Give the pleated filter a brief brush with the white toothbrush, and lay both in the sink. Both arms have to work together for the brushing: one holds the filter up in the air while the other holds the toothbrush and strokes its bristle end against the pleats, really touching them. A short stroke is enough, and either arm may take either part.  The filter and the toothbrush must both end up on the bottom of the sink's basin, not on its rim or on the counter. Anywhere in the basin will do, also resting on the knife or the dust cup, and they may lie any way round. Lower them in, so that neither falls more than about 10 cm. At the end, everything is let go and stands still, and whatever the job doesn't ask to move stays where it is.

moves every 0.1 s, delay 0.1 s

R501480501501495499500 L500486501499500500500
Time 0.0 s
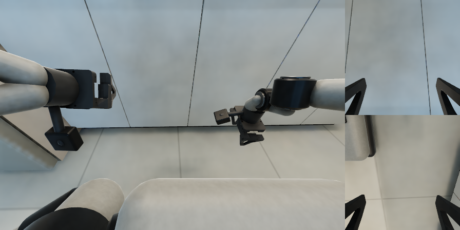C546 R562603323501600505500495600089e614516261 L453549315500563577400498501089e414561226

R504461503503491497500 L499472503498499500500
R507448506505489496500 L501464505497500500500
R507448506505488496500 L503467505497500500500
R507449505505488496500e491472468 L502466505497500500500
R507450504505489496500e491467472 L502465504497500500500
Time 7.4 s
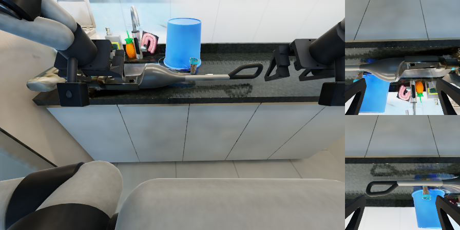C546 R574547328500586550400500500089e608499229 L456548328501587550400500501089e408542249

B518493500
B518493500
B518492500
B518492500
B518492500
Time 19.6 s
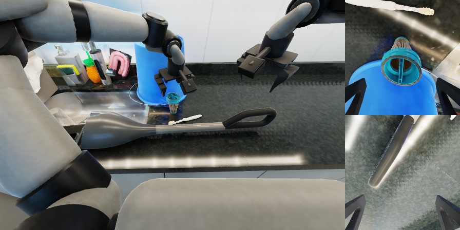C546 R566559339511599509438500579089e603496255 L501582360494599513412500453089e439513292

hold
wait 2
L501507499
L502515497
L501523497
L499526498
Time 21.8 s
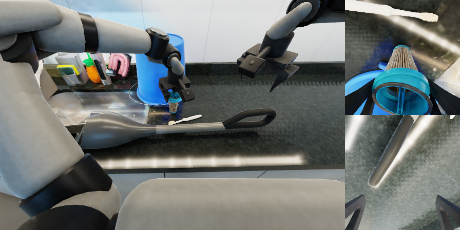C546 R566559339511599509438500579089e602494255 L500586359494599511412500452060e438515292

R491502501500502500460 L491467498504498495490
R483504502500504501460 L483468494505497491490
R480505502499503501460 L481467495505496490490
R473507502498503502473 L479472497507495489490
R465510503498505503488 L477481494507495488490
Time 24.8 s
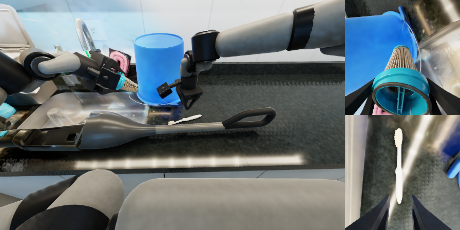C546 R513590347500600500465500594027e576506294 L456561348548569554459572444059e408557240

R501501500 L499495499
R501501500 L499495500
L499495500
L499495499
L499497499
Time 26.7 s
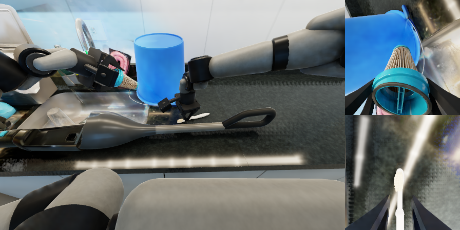C546 R514606345500600500465500594027e576515298 L456560348548569555459572445059e408557240

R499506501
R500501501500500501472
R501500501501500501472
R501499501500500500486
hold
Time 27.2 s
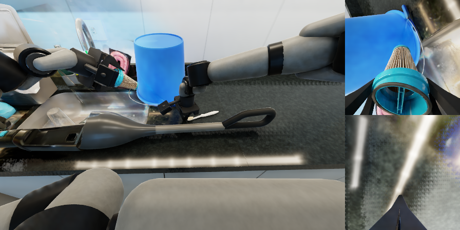C546 R513608346500600501465499594000e575516299 L456559348548569555459572445059e408557240

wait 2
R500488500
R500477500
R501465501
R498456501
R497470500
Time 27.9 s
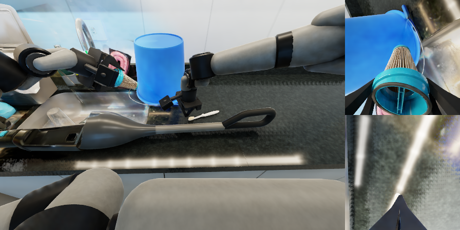C546 R515598346501600500466500594000e576512297 L456559348548569555459572445059e408557240

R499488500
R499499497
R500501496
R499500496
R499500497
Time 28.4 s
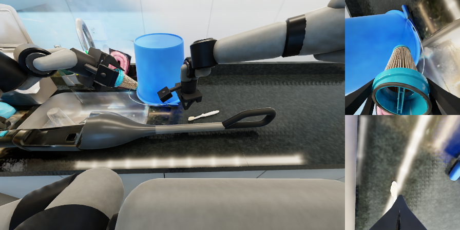C546 R514594347500600502466498594000e576508295 L456559348548569555459572445059e408557240

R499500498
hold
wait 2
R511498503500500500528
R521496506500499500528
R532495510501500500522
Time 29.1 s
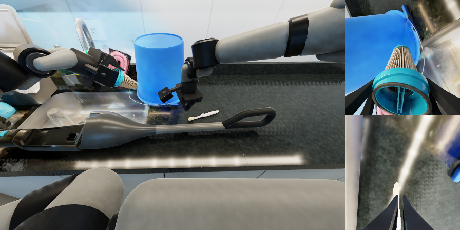C546 R517594346499600499465500594023e578508294 L456559348548569555459572445059e408557240

R532494512
R528493511
R518495508
R515496507
R514496506
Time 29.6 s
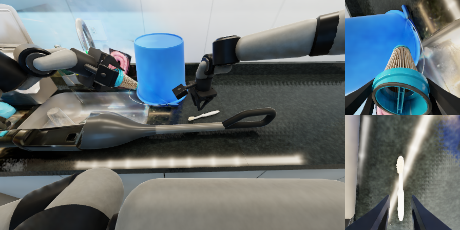C546 R527593349498600499464500593027e585507290 L456559348548569555459572445059e408557240

R514495507
R512495506
R510496506
R510496506
R510497506
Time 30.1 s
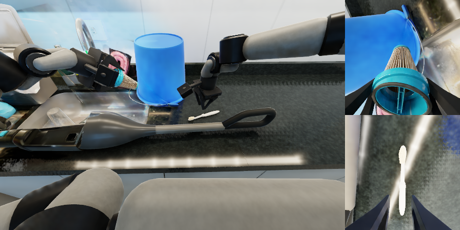C546 R531592350498600499464500593027e587507289 L456559348548569555459572445059e408557240

R510497506
R510496506
R508496506
R505497505
R503497504
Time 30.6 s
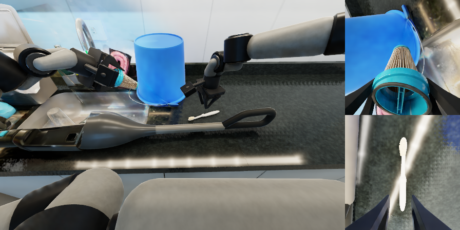C546 R533592351498600499464500593027e588506288 L456559348548569555459572445059e408557240

R503498504
R503498504
R503497504
R502498502
R501498502
hold
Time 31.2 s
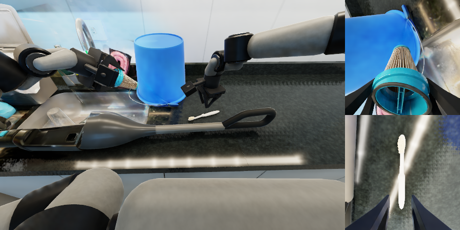C546 R534592351499600500464499593027e587506288 L456559348548569555459572445059e408557240

hold
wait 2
R501510501
R503521502500499500500
R503531502
R501537499
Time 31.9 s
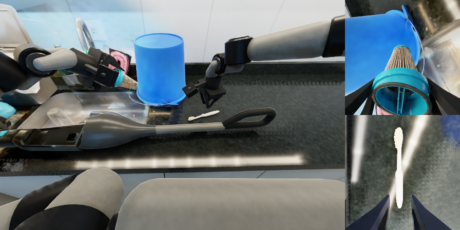C546 R536597353500600501465499594027e588508289 L456559348548569555459572445059e408557240

R498531498
R497524498
R496514499
R497508499
R498503500500499500472
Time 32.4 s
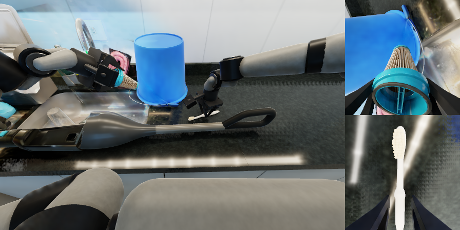C546 R536607353500600500464499593027e587514292 L456559348548569555459572445059e408557240

R498502500500500500472
R498502499500500500486
R498502499499500500489
R498502499499500500489
R498502498499500500489
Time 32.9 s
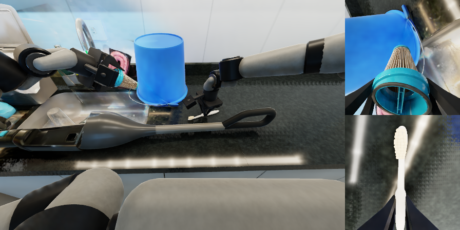C546 R536607353500600501464499593012e587514292 L456559348548569555459572445059e408557240

R499491498
R499480498
R500465500
R501455501
R500466503
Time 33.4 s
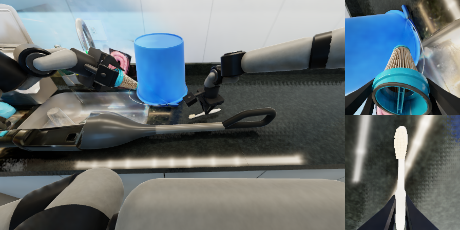C546 R537599352501600499464501593012e587511291 L456559348548569555459572445059e408557240

R500485502
R499497499
R500499498
R500498498
R500498498
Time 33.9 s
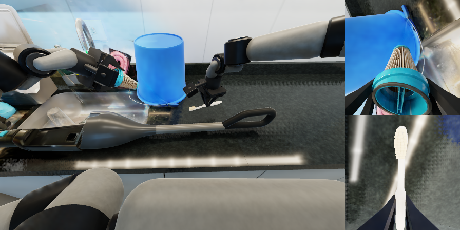C546 R536594354501600501464499593012e587507288 L456559348548569555459572445059e409558240

R500498499
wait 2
R500488499500505500490 L509500498503498495490
R500477499501509500490 L518500495505496491490
R501472501501514500490 L529501492507495487490
R500472503502516500490 L531505491507493485490
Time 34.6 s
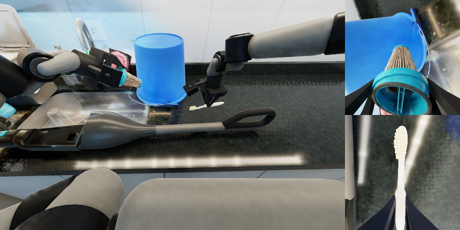C546 R537589352500600499475501597012e587505287 L462558347551560562469580448059e410560236

R501477501501517500490 L534504490508493483490
R500480500501517500490 L534504490508493483490
R500479501501518500490 L534504490508493483490
R499480501502517500490 L535508493503498484490
R497489503502510500490 L526518494498501491490
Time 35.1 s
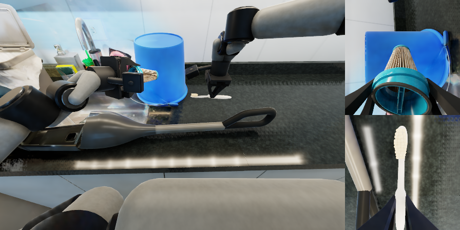C546 R538576352500600500507500600012e585501285 L478553343557531576500592461059e412562229

R498500502 L510515497499498497490
R499505502 L504511496502497499490
R501497502501507499490 L516510497501499494490
R500495503502507500490 L516509497502498494490
R499497504502503500490 L512512496503497497490
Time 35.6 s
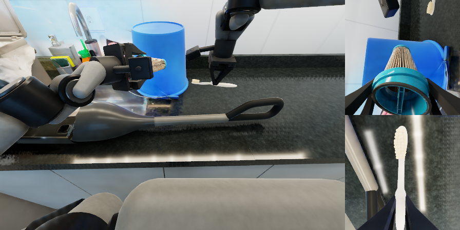C546 R538561351500600500516500599012e582494281 L483542341557526578508592463059e411557231

R500497501501508500490 L517509497502497493490
R501497502501508499490 L517509496503497493490
R498498503502503500490 L512513495503498497490
R498495502502506500490 L517511496503497493490
R500496503502507499490 L515510496504497493490
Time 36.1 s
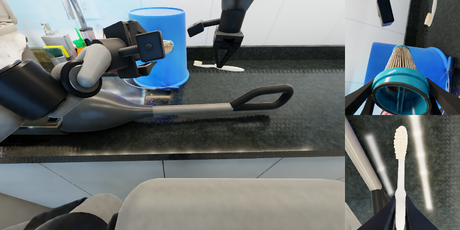C546 R538547350499600498525502597012e578488277 L488529340553515583521593470059e410552236

R500491503502510499490 L526511494504497492490
R499496502501507499490 L516511496503496493490
R499496503502507499490 L528512499503499495490
R499496502502507499490e484499494 L528509505503498494490
R500493501501507499490e483494493 L535506503502500495490
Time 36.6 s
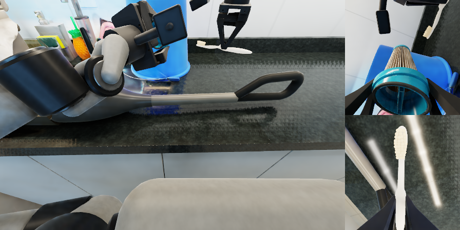C546 R537535351499600499538502593012e573484275 L498523339549502587534592479059e410545246

R499492502502504499490 L526505502501500497490
R499495502 L518502505
R499499501 L514501507e505479521
L513502507e505477518
Re491496495 L513496503
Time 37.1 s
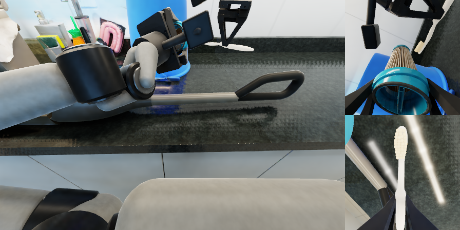C546 R538534351500600500541500591012e569482273 L506524342547501588538590479059e413537259

Re490496495 L512498501
R499497502 L509504503
R499498502 L507501504e504487509
L506501504e504490508
L508499502
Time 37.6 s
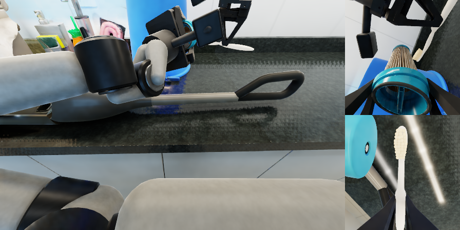C546 R537533351500600500541500591012e567481272 L510524343548501587537591479059e414532264

L507501501
Re493497496 L502502503
Re494498497 L501502501
hold
L500502501
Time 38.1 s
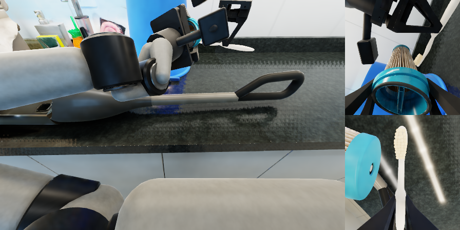C546 R537533351500600500541500591012e566481272 L512524343550501587536591479059e415531266

L500501502
R501502500
hold
hold
hold
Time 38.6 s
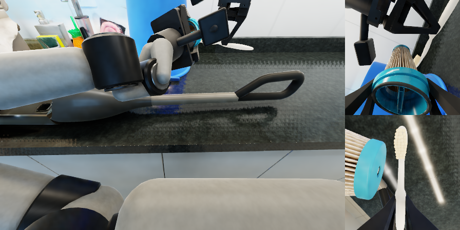C546 R537533351500600500541500591012e566480271 L512524343549500587536591479059e415531266

hold
hold
R501494492
R501488483
R498487483
R495492486
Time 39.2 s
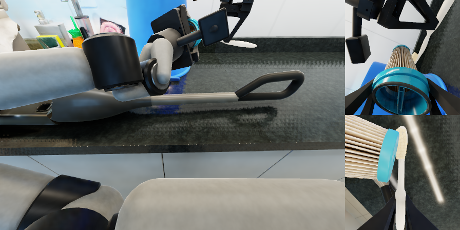C546 R537529348501600502541498591012e566479268 L512524343549500587537591479059e415531266

R494497489
R495496491
R494497490e493496490 L500502499
R493499488e493495489 L500502500
R490499489 L500502500
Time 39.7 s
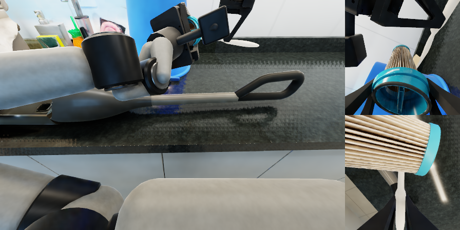C546 R535529342500600500542500591012e565477265 L512523343549499587537591480059e415531266

R491501490 L500502500
R492500491 L500502500
R495499495
R500497501
R503496505
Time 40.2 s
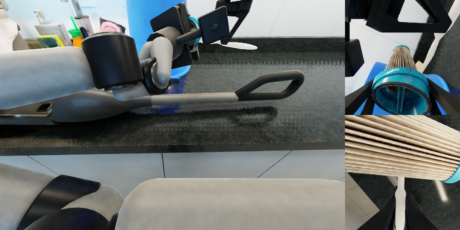C546 R533529340501600500542500591012e564476263 L512523343549499587537591480059e415531266

R506497508
R509496511
R509497511e494501502
R508498510e493501502
R504503507
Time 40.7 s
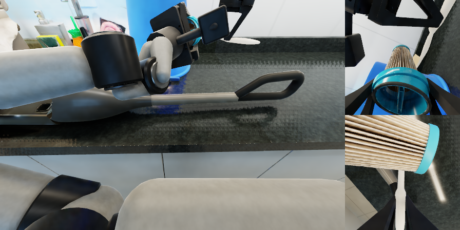C546 R537528345501600501542499591012e563477264 L512523344549500587537591480059e415531265

R503510506
R509509514 L488499496499500501490
R516507522 L476499492498500502490
R511503516499498501490 L465496491497499503490
R501503504499496501490 L463492490497500504490
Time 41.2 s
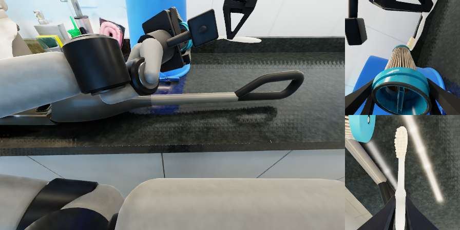C546 R541529352500600502541498591012e563478267 L505525341550507587533591474059e412536258

R496504498499495501490 L468493492498500503490
R492503497500492501490 L466499499493499505490
R490501498500489502490e502499495 L465497501490500509490
R487502498500485503490 L463493504489500511490
R485501497501483503490 L465490506490500511490
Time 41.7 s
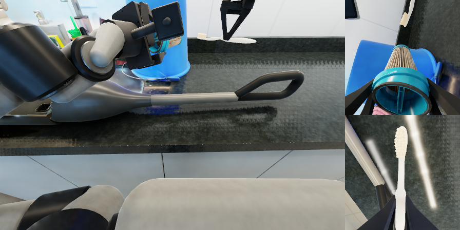C546 R536530351497600501525500597012e564479267 L489526340548529583520588458059e410545244

R485502496501483503490 L470493506490501511490
R484502496500483503490 L471494506489501511490
R485502497500482503490 L470493506489500511490
R485503497500482503490 L471494506489501511490
R487504497500483503490 L474495506489502512490
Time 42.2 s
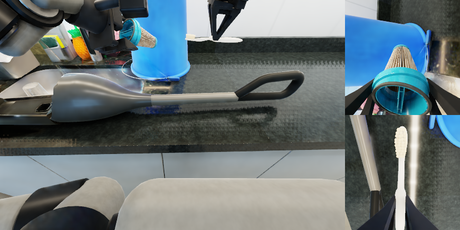C546 R528530350492600501493499600012e567479266 L473526343542556572503578438059e409544245

R487504497500484503490 L474496506489502512490
R493503499500490501490 L485495504495501508490
R494503499500491501490 L488495504496501506490
R493502499500490501490 L486497504494501507490
R492503498500490502490 L484496505494500507490
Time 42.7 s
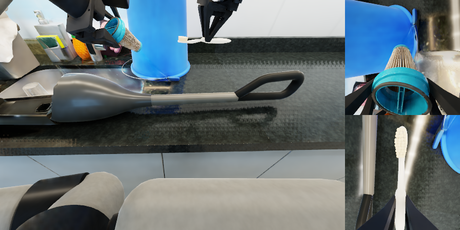C546 R522530349488599499472497596012e569480268 L464526345534572560491566426059e409540249

R495503499500493501490 L489495503497500505490
R497503499500494500490 L493496502498501505490
R497502499500495500490 L492497503498501504490
R497502499500495501490 L493496503498501504490
R498502499500496501490 L493497502498500504490
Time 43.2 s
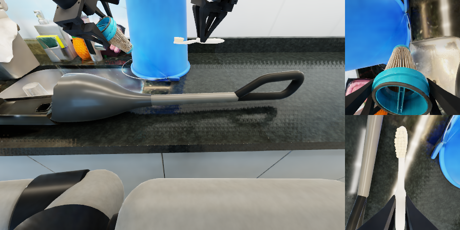C546 R519530348487599499463496593012e570480269 L459526346529579554486560421059e409538252

R499503499499496500490e497500499 L495496502499500504490
R498502499499496500490e496499499 L494496503499500503490
R497502499500497500490 L494497503498500503490
R498500499 L496497502
L499496501
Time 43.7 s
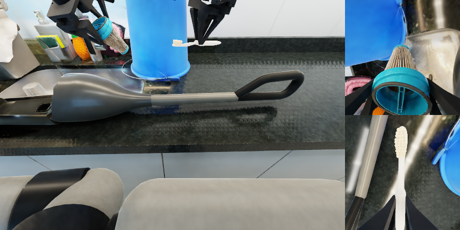C546 R518531348487599497457497590012e569480269 L456526346526582551484555418059e410536253

L500497501
L500497501
L500497501
L500497501
L500498501
hold
B500505500
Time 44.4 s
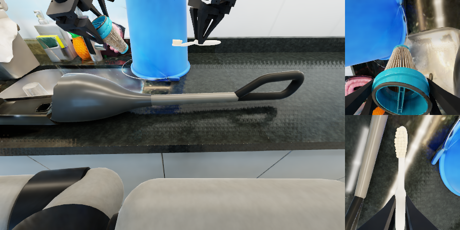C546 R518531348486599497457497590012e569480269 L456525346525582551483556419059e409535254

B500510500
B500514500
B499518500
B499519500
B499520500
B499520500
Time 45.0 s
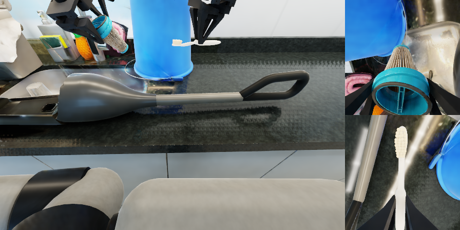C546 R518531348486599497457497590012e569480269 L456525346525582551483556419059e410535254

B499520500
B499519500
B499519500
B499519500
B499519500
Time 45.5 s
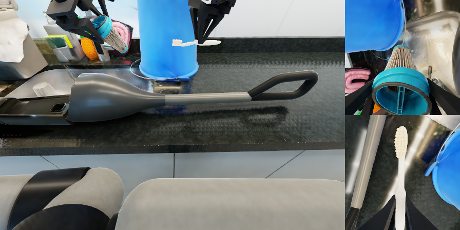C546 R518531348486599497457497590012e569480269 L456525346525582551483556419059e410535254

B498519500
B498520500
B498520500
B499520500
B499520500
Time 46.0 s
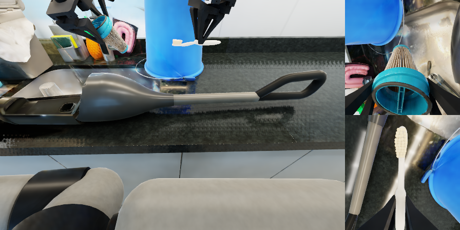C546 R518531348486599497457497590012e569480269 L456525346525582551483556419059e410535254

B499519500
B499519500
B499519500
B499519500
B499519500
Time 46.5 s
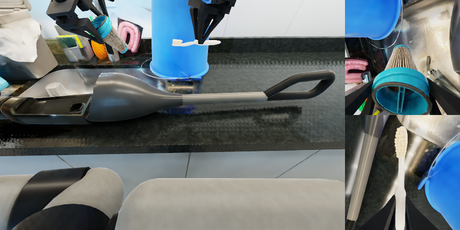C546 R518531348486599497457497590012e569480269 L456525346525582551483556419059e410535254

B498519500
B498520500
B498520500
B499520500
B499520500
